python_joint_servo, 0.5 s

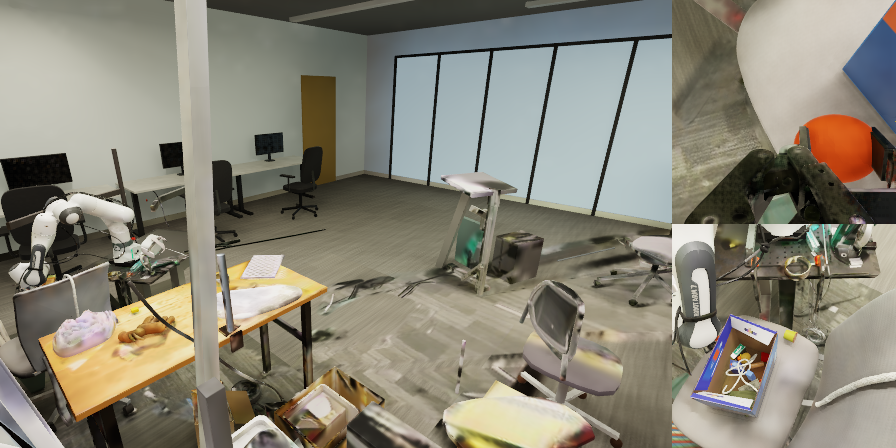R joints -8 57 -21 -113 37 141 -5, 379 -242 -272, -28 22 -93, 80 60 -10, 45. Camera 2013 1873 1003, -93 -17 -34, -18 98 0
arm.servo_j([-0.140, 0.993, -0.371, -1.972, 0.649, 2.457, -0.079])
arm.gripper.move(0.045)

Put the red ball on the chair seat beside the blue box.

arm.servo_j([-0.167, 1.044, -0.349, -1.914, 0.682, 2.457, -0.058])
arm.gripper.move(0.064)
